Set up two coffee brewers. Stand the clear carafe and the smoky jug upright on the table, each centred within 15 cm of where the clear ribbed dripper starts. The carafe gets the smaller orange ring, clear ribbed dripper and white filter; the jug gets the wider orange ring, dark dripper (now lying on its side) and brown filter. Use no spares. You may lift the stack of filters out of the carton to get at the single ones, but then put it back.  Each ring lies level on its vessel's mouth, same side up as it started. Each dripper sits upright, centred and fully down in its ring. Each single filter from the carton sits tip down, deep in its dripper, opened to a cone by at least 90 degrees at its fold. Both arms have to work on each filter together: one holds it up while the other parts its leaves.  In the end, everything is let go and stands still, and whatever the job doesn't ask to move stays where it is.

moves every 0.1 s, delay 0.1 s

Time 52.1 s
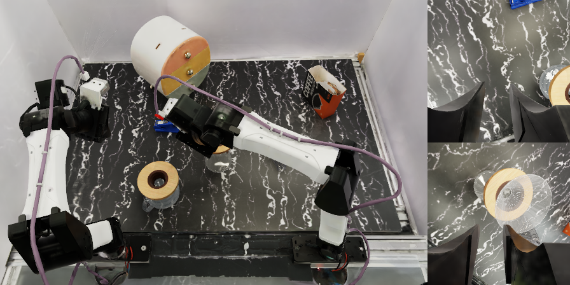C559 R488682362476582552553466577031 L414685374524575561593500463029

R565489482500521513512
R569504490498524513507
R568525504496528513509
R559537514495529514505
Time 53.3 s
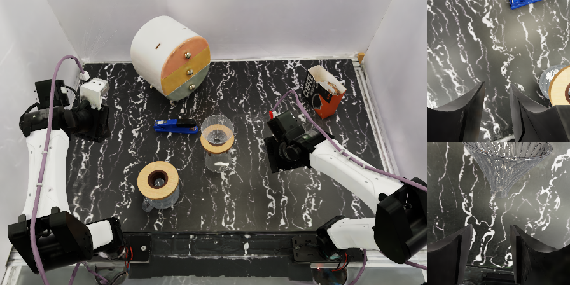C559 R544717360497589545598494517047 L414685374524575561593500463029

R501513509503504505500
R497506508503501504500
R496502507503500503500
R497501505503500502500
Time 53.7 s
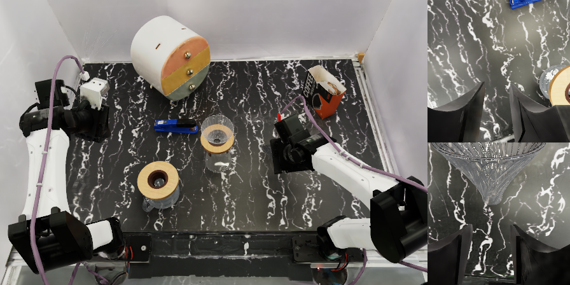C559 R546721361497589545599498512047 L414685374524575561593500463029

R498502504
R499502503
R499501502
R499500502
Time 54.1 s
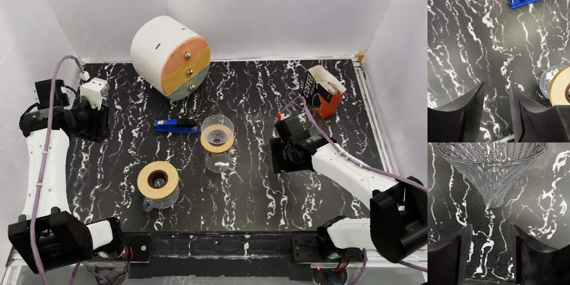C559 R546722362496589546599499512047 L414685374524575561593500463029

hold
hold
hold
hold
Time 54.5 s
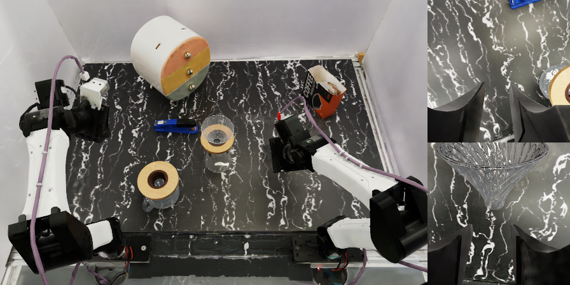C559 R546722362495588547599499512047 L414685374524575561593500463029

R498502505501500501500
R496504511504499502500
R496515515503499501500
R498526516
R500531514499499500500
R501531511499499499500
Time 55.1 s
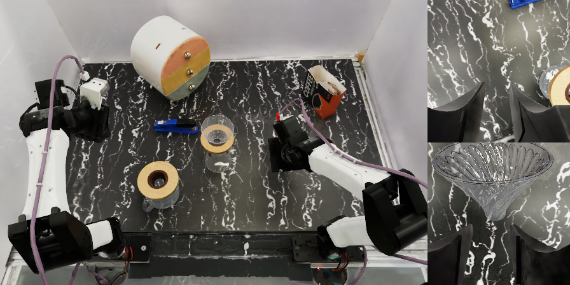C559 R545727365495588548599500510047 L414685374524575561593500463029

R499520510
R498512509501498500500
R498504507
R498501506
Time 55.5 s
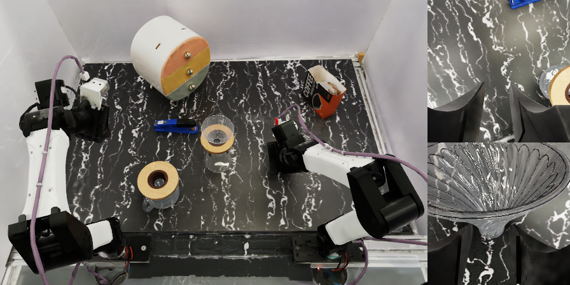C559 R546735366496589546600500509047 L414685374524575561593500463029

R499500504
R500500502
hold
hold
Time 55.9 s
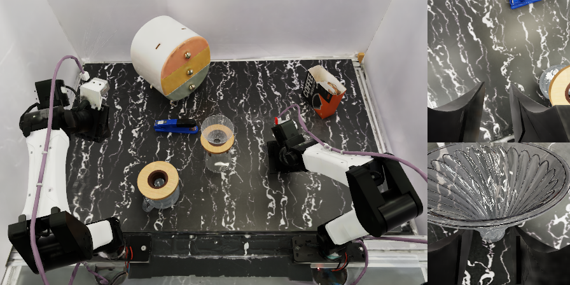C559 R545735367496588547600500509047 L414685374524575561593500463029

hold
hold
hold
R499499502
